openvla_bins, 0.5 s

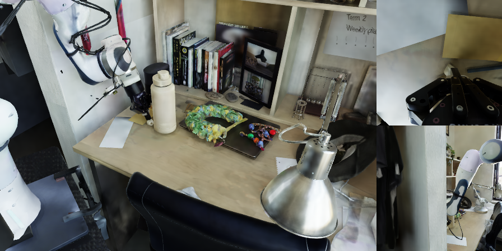R -171 -36 1164, 34 84 42, 41 -54 74, 1. Camera 683, 0 -81 -58

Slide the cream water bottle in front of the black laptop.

128 130 128 127 128 128 0
